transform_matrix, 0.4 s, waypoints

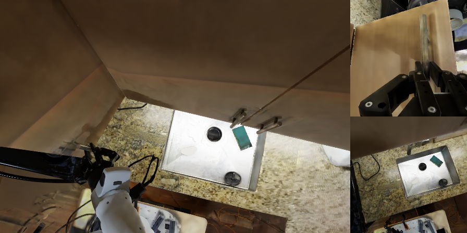R 334 120 884, 55 59 -59, -73 68 -1, 12. Camera 329 -133 1761, 17 4 -98, 22 -98 0
matrix: -0.398 -0.735 0.549 0.334 -0.439 0.678 0.589 0.120 -0.805 -0.007 -0.593 0.884; gripper: 0.012

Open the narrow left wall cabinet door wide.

matrix: -0.342 -0.803 0.488 0.340 -0.460 0.596 0.659 0.078 -0.820 0.001 -0.573 0.887; gripper: 0.000
